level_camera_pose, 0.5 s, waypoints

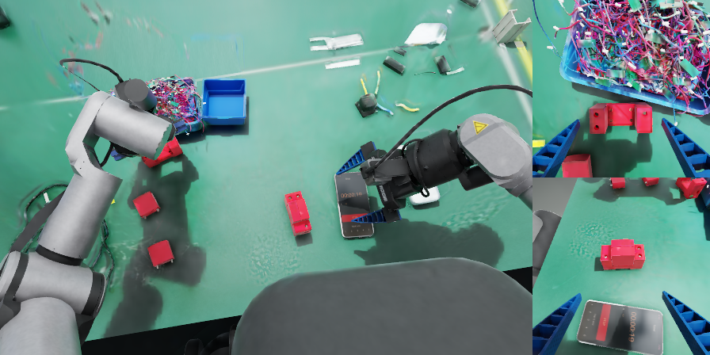R 175 763 199, -67 72 -17, -25 0 97, 101. L -254 792 331, -16 94 32, 89 0 45, 100. Camera 873, 0 95 30, 100 0 0
R544691300433572483475500597101 L437698333484594532589500545100

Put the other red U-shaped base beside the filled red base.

R544691300433572483475499597101 L437708332484594532589500545101
